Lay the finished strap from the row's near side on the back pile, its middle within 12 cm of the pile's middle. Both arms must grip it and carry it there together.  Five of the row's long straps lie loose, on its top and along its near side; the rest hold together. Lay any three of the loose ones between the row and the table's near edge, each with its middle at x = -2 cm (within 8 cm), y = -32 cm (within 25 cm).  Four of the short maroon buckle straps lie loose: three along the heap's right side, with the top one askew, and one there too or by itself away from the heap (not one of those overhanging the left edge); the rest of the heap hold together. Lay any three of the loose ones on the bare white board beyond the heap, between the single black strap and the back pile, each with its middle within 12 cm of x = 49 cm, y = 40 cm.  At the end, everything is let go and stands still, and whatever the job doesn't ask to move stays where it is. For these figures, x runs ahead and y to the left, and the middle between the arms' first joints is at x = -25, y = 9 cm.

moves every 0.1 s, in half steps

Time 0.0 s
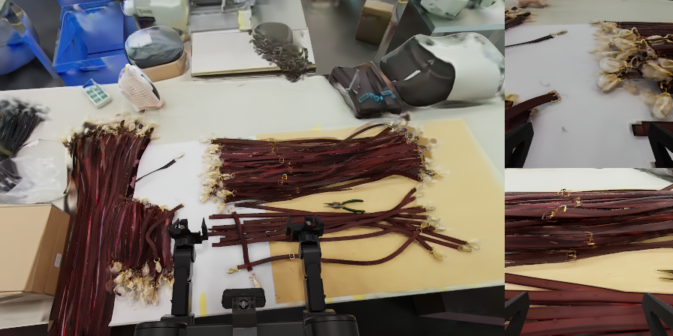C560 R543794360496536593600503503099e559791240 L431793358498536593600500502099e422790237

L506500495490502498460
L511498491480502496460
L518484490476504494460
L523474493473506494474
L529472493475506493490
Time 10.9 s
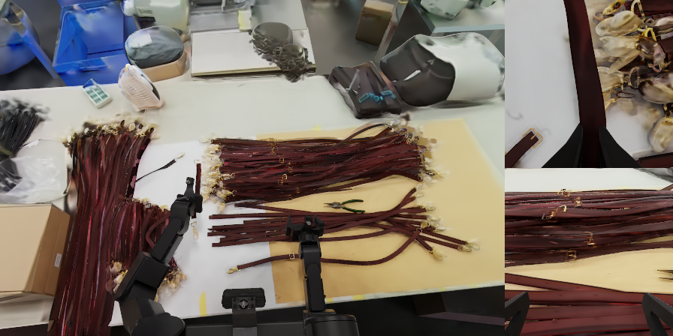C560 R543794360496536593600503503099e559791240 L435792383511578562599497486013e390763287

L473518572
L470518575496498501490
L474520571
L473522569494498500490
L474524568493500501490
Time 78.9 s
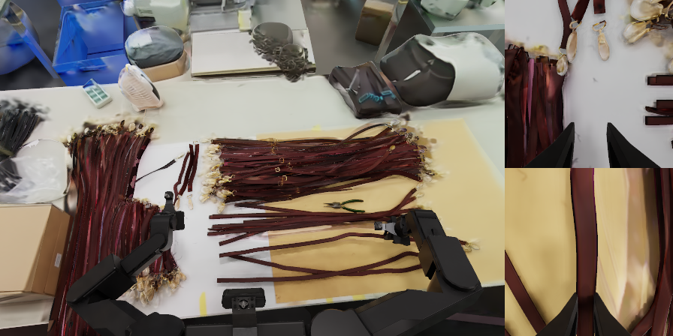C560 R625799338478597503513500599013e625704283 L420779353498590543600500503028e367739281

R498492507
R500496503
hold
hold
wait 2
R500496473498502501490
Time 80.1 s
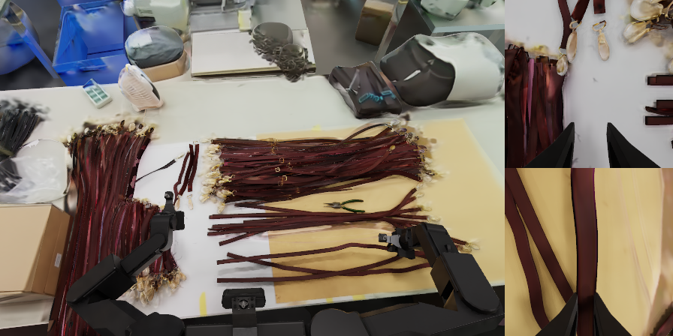C560 R624796324475597504515500599013e629699270 L420779353498590543600500503028e367739281

R491526441493500501490
R492528443492500499490
R496526447493500501490
R498520459493500501490
R501524467492498499490
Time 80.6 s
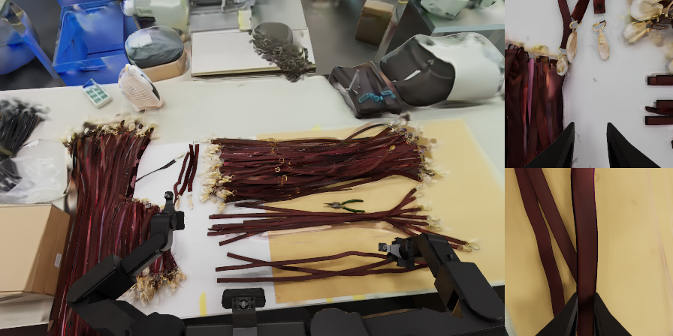C560 R623798317475597504516500599013e630698265 L420779353498590543600500503028e367739281

R497526476493498501490
R497530473493498501490
R500532473493498498490
R500530476493498498490
R500530476493498498490
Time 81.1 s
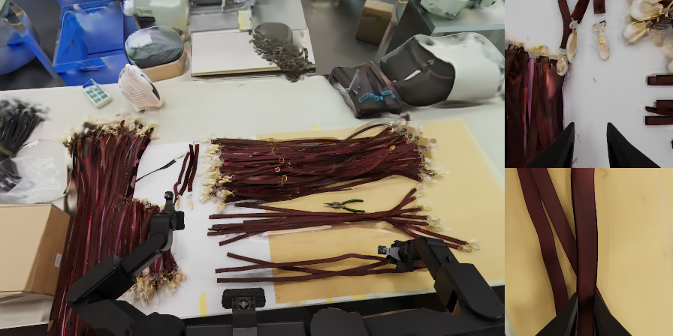C560 R623801316474597504517501599013e630698265 L420779353498590543600500503028e367739281

R499528477493498498490
R497524479492498499490
R497520481493498501490
R497520484494498500490
R495520483494498500490
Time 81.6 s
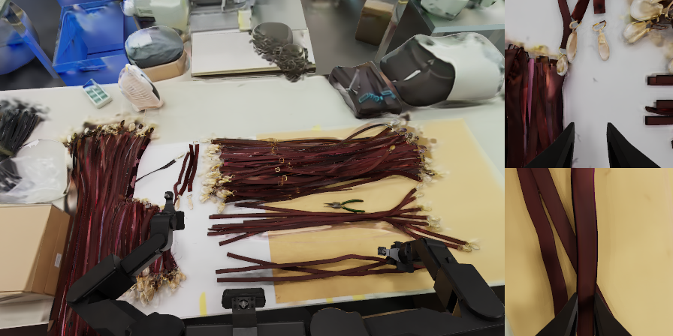C560 R623802315474597504517500599013e630699266 L420779353498590543600500503028e367739281

R497520481492498499490
R497516484494498500490
R497508497
R500504497
hold
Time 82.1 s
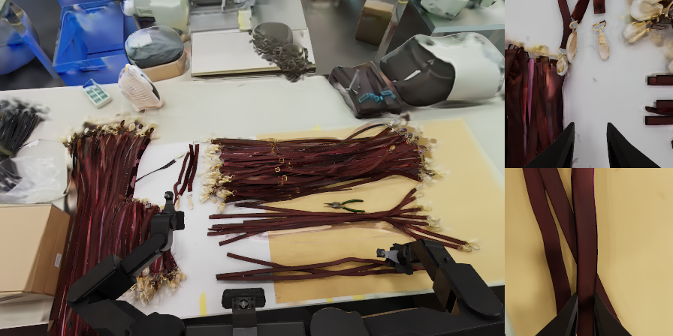C560 R623804313474597502516503599013e630699266 L420779353498590543600500503028e367739281

hold
R499502498499500498517
R500502497497500500517
R497502500498500501515
R501498504
R505496503
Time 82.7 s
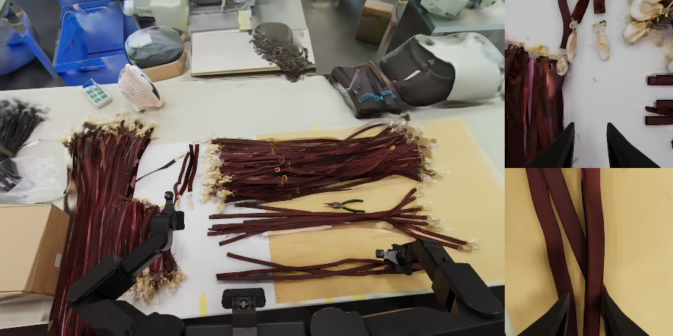C560 R622805312474597500516504599029e630700267 L420779353498590543600500503028e367739281

R504496502
R504496505
R503470503
R503446503
R502414511506500500500
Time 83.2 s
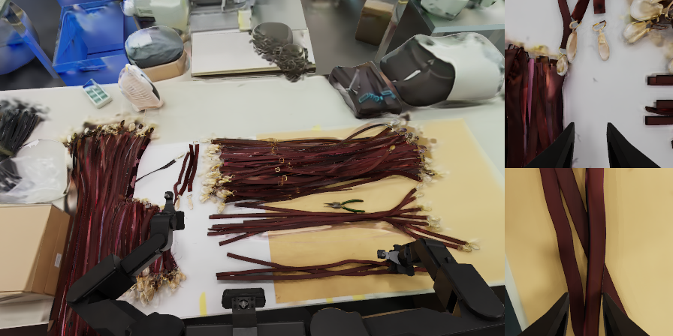C560 R623800311475597496515508599029e631698265 L420779353498590543600500503028e367739281

R499398514508500501500
R495394515510500502500
R494396511508500503500
R495412512507502502500
R498428513507500502500
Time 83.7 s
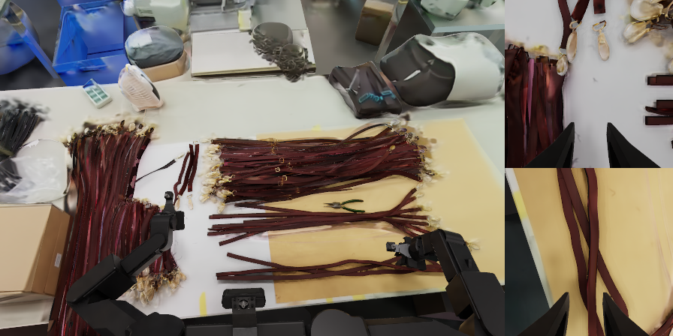C560 R623780311475597498516506598029e632692255 L420779353498590543600500503028e367739281

R499458508506500500500
R501478507507500499500
R497488500
R500490500
R503490500
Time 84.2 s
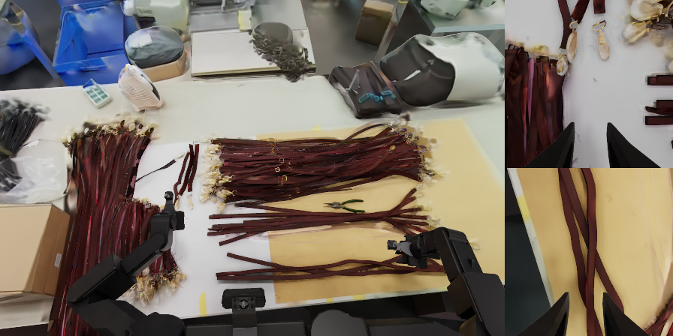C560 R622776312474597499515505599029e632692253 L420779353498590543600500503028e367739281

R503490500
R501492502
R500494503
hold
hold
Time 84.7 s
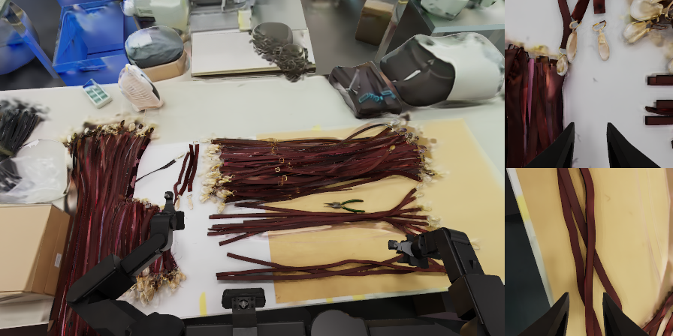C560 R622775312474597500515504599029e632691252 L420779353498590543600500503028e367739281

hold
hold
hold
hold
hold
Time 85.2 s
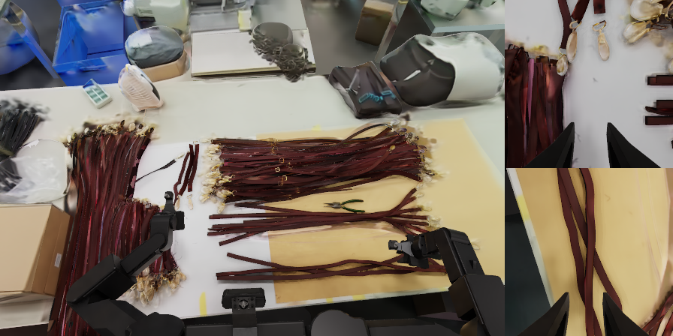C560 R622775312474597500515504599029e632691252 L420779353498590543600500503028e367739281

hold
hold
hold
hold
hold
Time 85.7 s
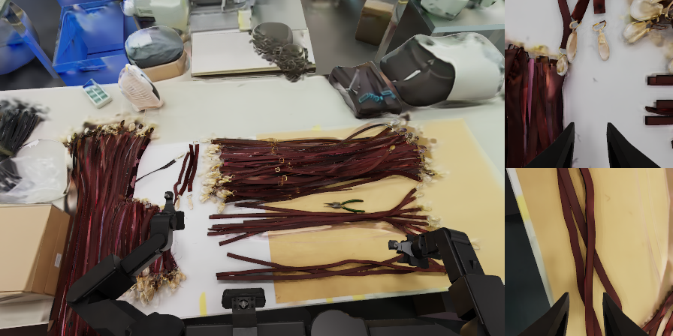C560 R622775312474597500515504599029e632691252 L420779353498590543600500503028e367739281

hold
hold
hold
hold
hold
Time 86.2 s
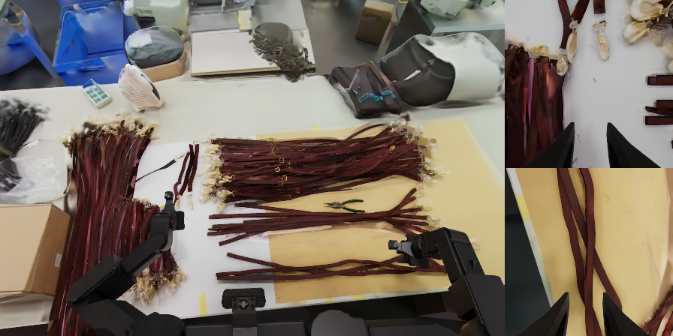C560 R622775312474597500515504599029e632691252 L420779353498590543600500503028e367739281

done
